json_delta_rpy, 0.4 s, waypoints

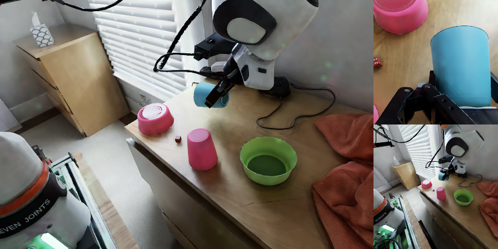R 488 56 73, -18 59 -79, 96 27 -1, 67. Camera 124 -398 450, 38 69 -62, 79 -59 -16

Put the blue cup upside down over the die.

{"arm": {"position": {"x": -46.1, "y": -1.5, "z": 8.5}, "rotation": {"roll": -26.7, "pitch": 1.2, "yaw": 0.2}, "grip": 0.31}}
